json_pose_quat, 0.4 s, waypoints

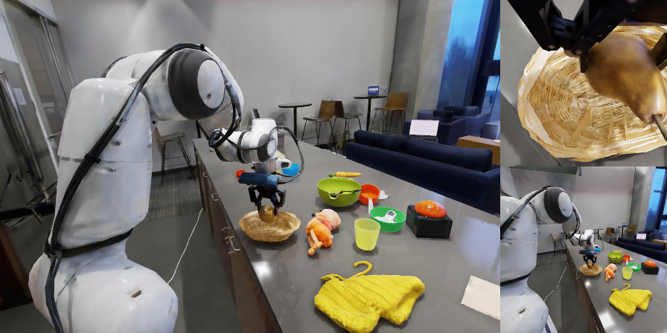R 570 195 93, -2 -1 -100, 31 -95 0, 63. Camera -24 -357 552, 65 69 -32, 71 -70 -7
{"arm": {"position": [0.570, 0.195, 0.093], "rotation": [0.003, 0.988, 0.157, -0.012], "gripper": 0.063}}

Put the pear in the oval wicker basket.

{"arm": {"position": [0.575, 0.197, 0.056], "rotation": [-0.001, 0.988, 0.157, -0.001], "gripper": 0.023}}
